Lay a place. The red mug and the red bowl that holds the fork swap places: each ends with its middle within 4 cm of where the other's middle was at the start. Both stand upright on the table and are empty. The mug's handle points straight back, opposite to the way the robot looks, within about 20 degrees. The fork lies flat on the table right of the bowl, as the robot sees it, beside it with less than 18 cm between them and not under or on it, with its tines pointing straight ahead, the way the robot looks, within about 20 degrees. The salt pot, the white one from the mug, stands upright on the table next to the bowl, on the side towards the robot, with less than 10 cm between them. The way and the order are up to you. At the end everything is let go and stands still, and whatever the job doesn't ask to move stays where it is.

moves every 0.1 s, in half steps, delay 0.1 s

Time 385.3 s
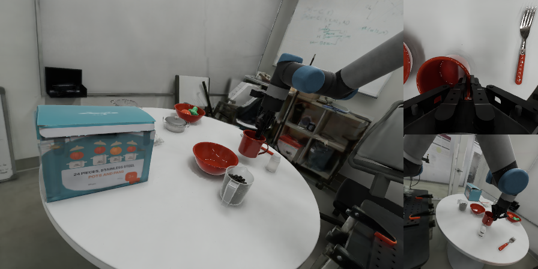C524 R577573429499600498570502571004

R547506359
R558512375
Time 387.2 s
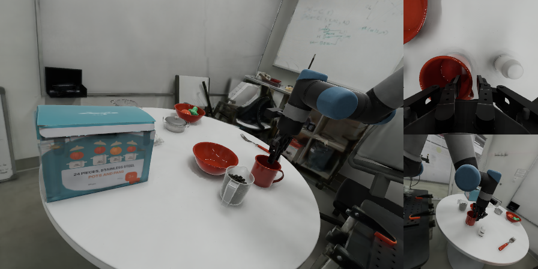C524 R585577407499600498570502571028

R393468544477500523500
R347510561467500533500
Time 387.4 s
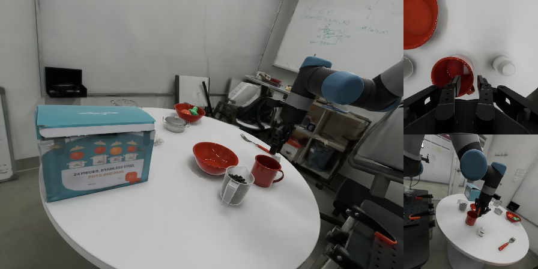C524 R577571411492599492570511571029

R341522562466500535500
R374526547472500528500
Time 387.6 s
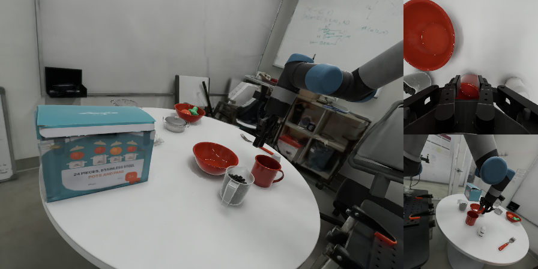C524 R562572417482597481568526569029

R408518534480500520500
R457510514490500508500
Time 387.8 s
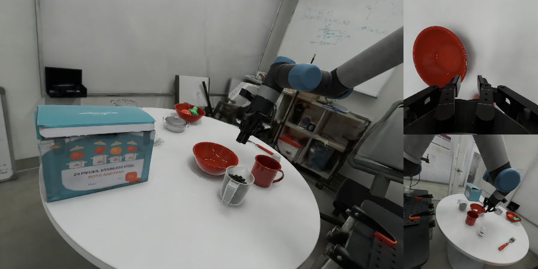C524 R553574420475593475566536567029

R477506508495500505500
R496502499
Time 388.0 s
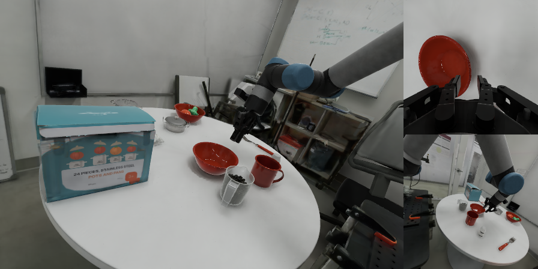C524 R551575421474593473565538566029

R501502498
R503500497
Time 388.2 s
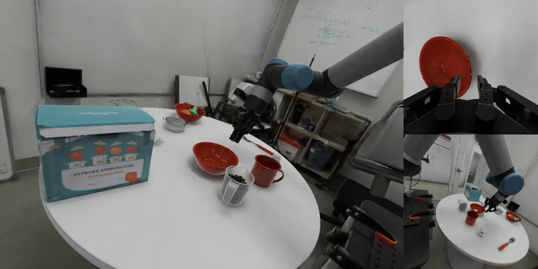C524 R550575421473592473565538566029

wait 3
R490536491
R477570484
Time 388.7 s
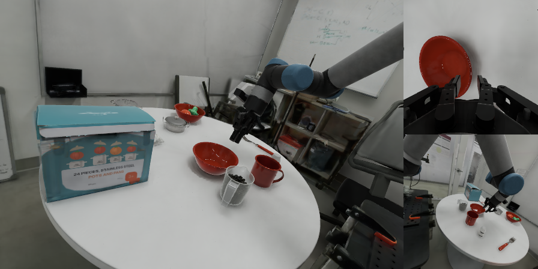C524 R550576421473592473565538566029

R476576479
R486552482
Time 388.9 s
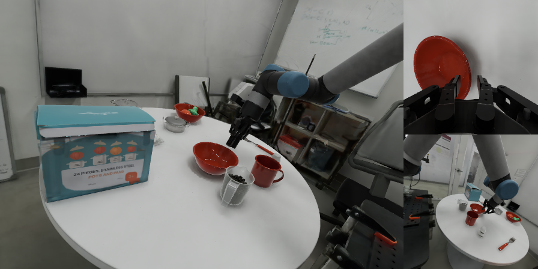C524 R548584419473592473565538566029

R495526488
R496518491
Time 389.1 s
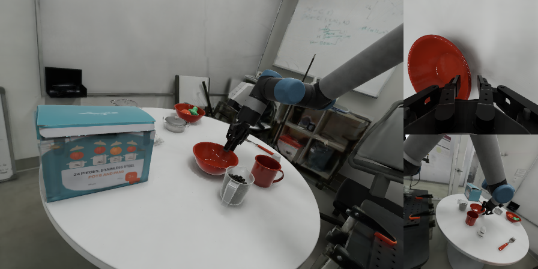C524 R547586419473592473565538566029

R497510495
R497508495
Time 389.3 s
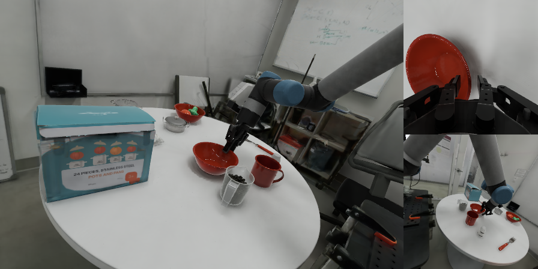C524 R547587418473592473565538566029

R499504496501500498482
R499502496501500498482
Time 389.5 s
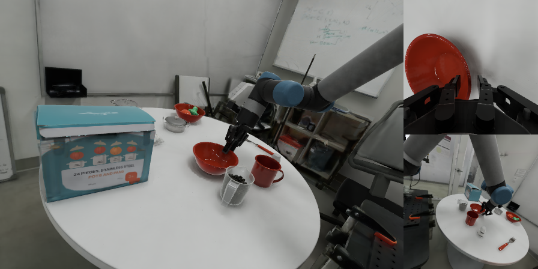C524 R547587418473592473565538566029

R499502498500500500470
R498500499500500500485
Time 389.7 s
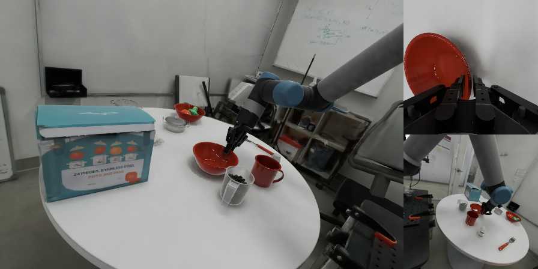C524 R547587418473593473565538566011

R500500500500500500489
R502500501500500500495
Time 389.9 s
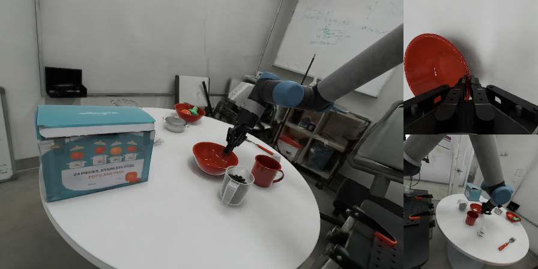C524 R547587418473593473565538566005

R500500500500500500495
R500500500500500500495
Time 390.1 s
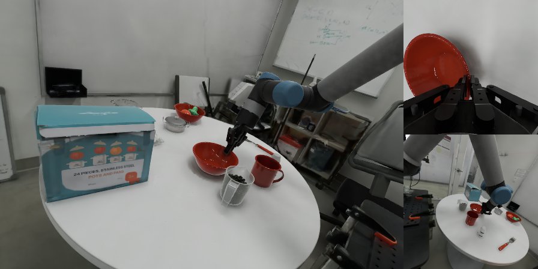C524 R547587418473593473565538566005

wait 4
R511462513
R521424524
R566434579
